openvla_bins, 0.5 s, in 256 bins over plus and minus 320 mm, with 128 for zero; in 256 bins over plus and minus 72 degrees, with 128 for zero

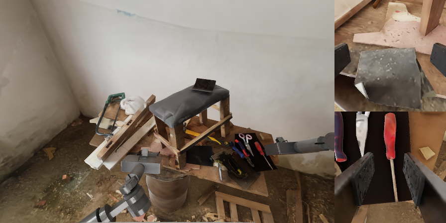R 506 198 788, -5 33 94, 100 -3 6, 33. L -92 220 824, 10 -6 99, 99 2 -10, 94. Base. Head 0 40. Camera 732, 0 -77 -64

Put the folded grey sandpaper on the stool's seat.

128 128 128 128 128 128 85 128 129 129 128 128 127 254 128 128 128 128 128
